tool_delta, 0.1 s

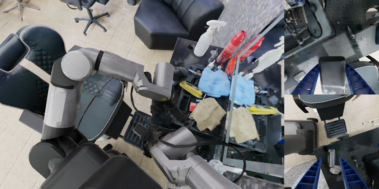R 38 729 38, -18 97 14, 60 0 80, 41. L 100 738 179, 12 99 -12, -70 -1 -71, 55. Camera 985, 0 94 34, 100 0 0

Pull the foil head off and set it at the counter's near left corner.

R500500500500500500501 L504497511500500500459
